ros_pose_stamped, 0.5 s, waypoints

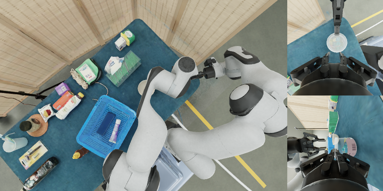R 269 -564 97, 40 89 -21, -9 -19 -98, 3. L 315 -478 145, -2 -9 -100, -92 39 -1, 35. Camera 288 -201 1016, 8 -6 -99, -62 -79 0
right_pose: {position: {x: 0.2687, y: -0.5637, z: 0.0969}, orientation: {x: -0.760, y: 0.165, z: -0.133, w: 0.614}}
right_gripper: {position: 0.0027}
left_pose: {position: {x: 0.3152, y: -0.4775, z: 0.1455}, orientation: {x: 0.551, y: -0.833, z: 0.031, w: 0.035}}
left_gripper: {position: 0.0348}

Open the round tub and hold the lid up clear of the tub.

right_pose: {position: {x: 0.2693, y: -0.5625, z: 0.0987}, orientation: {x: -0.758, y: 0.162, z: -0.129, w: 0.619}}
right_gripper: {position: 0.0000}
left_pose: {position: {x: 0.3282, y: -0.4292, z: 0.2658}, orientation: {x: 0.537, y: -0.825, z: 0.096, w: 0.145}}
